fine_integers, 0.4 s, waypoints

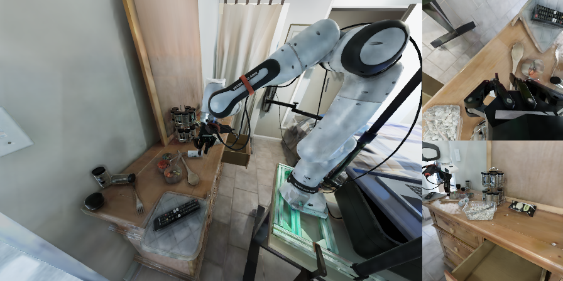R 506 145 386, 2 26 -97, 45 86 24, 36. Camera 234 598 801, 38 -75 -54, -88 -47 4
50570,14496,38589,-7120,-29895,-3979,3552

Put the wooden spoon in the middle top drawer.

55799,21569,36270,-8113,-29090,-4312,3552
